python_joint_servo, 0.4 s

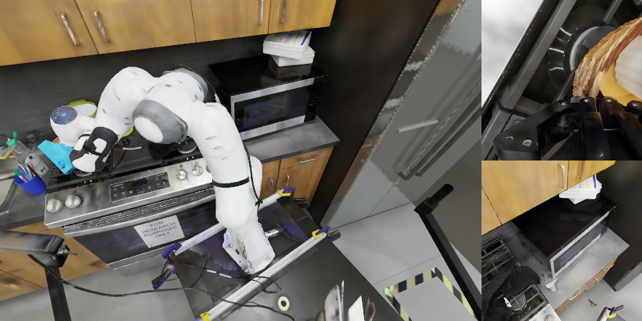R joints 43 16 -5 -116 -19 157 124, -431 554 320, -16 43 -89, -31 83 45, 5. Camera -222 -354 1039, 36 57 -74, 85 -53 0
arm.servo_j([0.755, 0.279, -0.085, -2.023, -0.328, 2.749, 2.158])
arm.gripper.move(0.005)

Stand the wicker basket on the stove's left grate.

arm.servo_j([0.755, 0.280, -0.086, -2.022, -0.328, 2.751, 2.158])
arm.gripper.move(0.004)
